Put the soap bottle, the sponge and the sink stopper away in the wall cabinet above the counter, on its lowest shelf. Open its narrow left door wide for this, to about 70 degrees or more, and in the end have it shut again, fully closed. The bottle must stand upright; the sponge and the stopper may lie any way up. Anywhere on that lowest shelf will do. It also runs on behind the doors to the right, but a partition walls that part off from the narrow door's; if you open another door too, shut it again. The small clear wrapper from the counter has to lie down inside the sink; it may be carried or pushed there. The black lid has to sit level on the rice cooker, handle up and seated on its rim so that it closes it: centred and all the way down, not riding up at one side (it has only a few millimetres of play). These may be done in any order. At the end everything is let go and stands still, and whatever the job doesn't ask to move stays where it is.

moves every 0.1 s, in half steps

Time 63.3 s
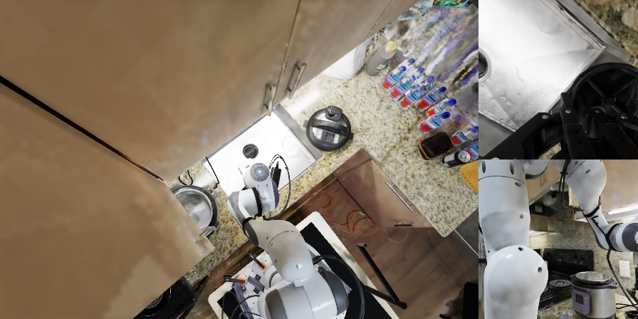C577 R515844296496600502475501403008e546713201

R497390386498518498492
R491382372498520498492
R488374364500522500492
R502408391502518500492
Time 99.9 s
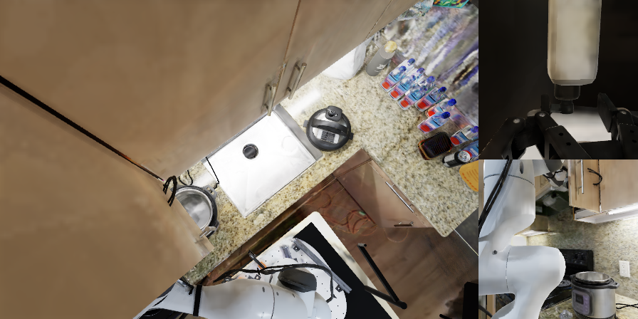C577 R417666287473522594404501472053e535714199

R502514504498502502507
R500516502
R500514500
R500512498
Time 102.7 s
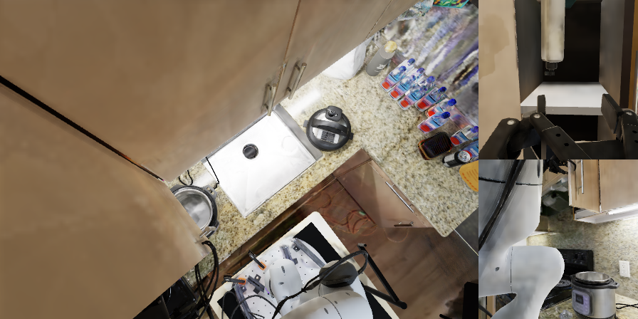C577 R442664237453518587412498453057e573717202

R554514441495490491500
R560516443493488489485
R564518442490486487485
R569516438490484487487
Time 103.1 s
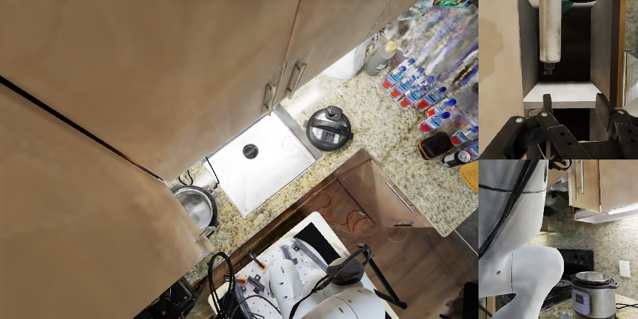C577 R451664229448520583415498447043e580720204

R558514447490486487500
R565516450490484487500
R569518452488482483500
R579518449488480481500
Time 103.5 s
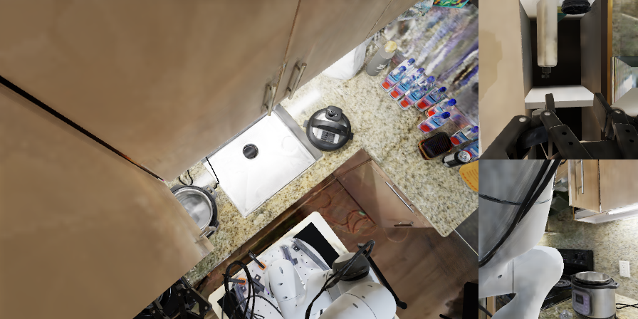C577 R460664223442524578419497441041e586724207

R565516456490482483500
R570514460488480483500
R574518463488478479500
R580518465485478478500
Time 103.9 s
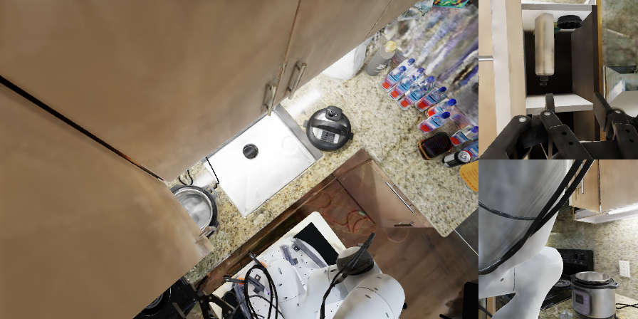C577 R472666218436532570426498433041e592728211

R569512468488480479500
R563508473488480481500
R552506476490482481500
R544504477492484481500
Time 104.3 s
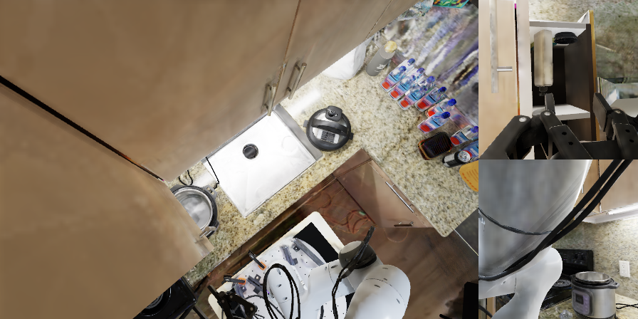C577 R481667216432538563431497428041e595732215

R538502478492486483500
R531500476494488483500
R526500477494488485500
R522500477494490485500
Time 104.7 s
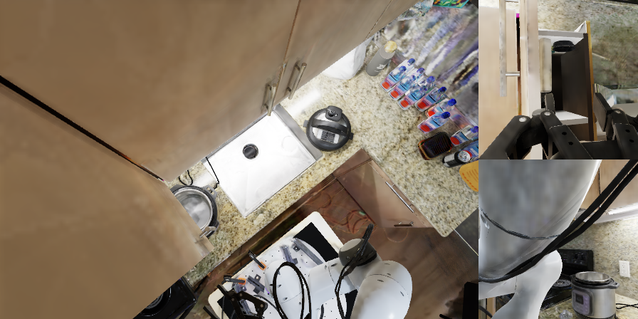C577 R487668216431543558435498424041e596734217

R522500477494490487500
R522498477496490486500
R522498477496490486500
R517498476497492488500
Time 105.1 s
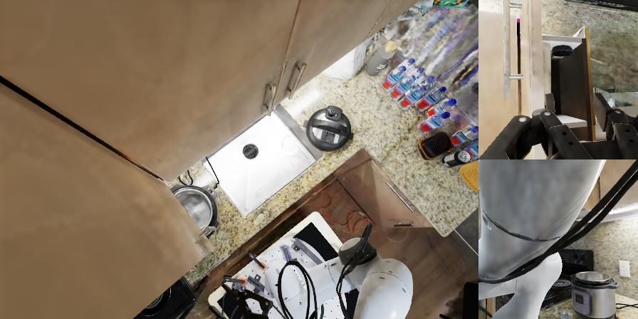C577 R489668216430545556437498423041e596734217

R511498477497492488500
R505498477499494490500
R503498477499494490500
R503498477499494490500
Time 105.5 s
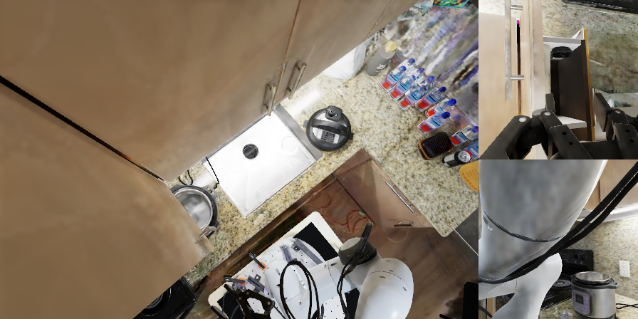C577 R490668216430546555437498422041e596734217

R503498477499496490500
R502496480499496492500
R498494486
R495494493
